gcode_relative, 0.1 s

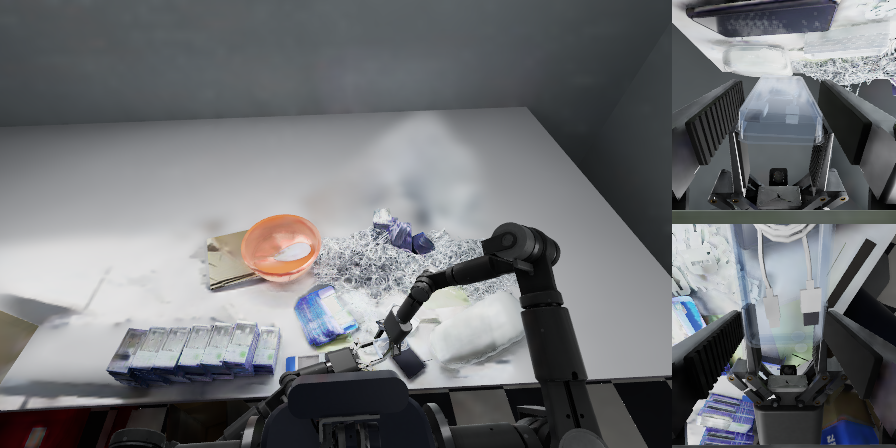R 383 -157 120, -5 25 -97, -96 -29 -3, 62. L 382 -152 91, 32 -92 -23, 94 33 0, 58. Camera -88 20 1280, 67 -3 -74, -6 -100 -1

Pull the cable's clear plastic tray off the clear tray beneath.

T1 G91 G1 X0.5 Y0.9 Z-0.7 A0.0 B0.0 C0.0 S51.3
T2 G91 G1 X0.0 Y0.0 Z0.0 A0.0 B0.0 C0.0 S46.1
